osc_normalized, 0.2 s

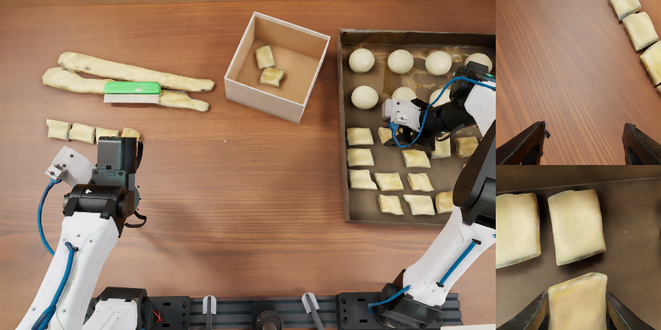R 371 -293 36, 7 55 -84, 99 -14 -1, 36. L 243 329 126, 32 55 -77, 85 -53 -2, 52. Camera 38 27 919, 29 0 -96, -2 -100 -1

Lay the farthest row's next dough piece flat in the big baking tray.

[-0.006, 0.004, -0.054, 0.007, 0.005, 0.002, 0.26, 0.000, 0.000, 0.000, 0.000, 0.000, 0.000, -0.12]
